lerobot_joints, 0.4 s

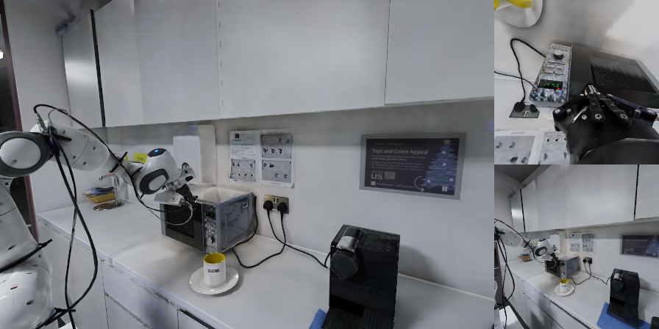R joints -15 -13 21 -133 18 155 -19, 604 69 231, 56 11 -82, -19 98 0, 0. Camera -96 -779 574, 80 59 -13, 59 -80 -2
{"j1.pos": -14.7, "j2.pos": -13.1, "j3.pos": 20.5, "j4.pos": -133.2, "j5.pos": 18.4, "j6.pos": 155.1, "j7.pos": -18.6, "grip.pos": 0}

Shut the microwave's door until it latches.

{"j1.pos": -15.3, "j2.pos": -8.7, "j3.pos": 20.6, "j4.pos": -129.4, "j5.pos": 16.9, "j6.pos": 155.7, "j7.pos": -18.6, "grip.pos": 0}
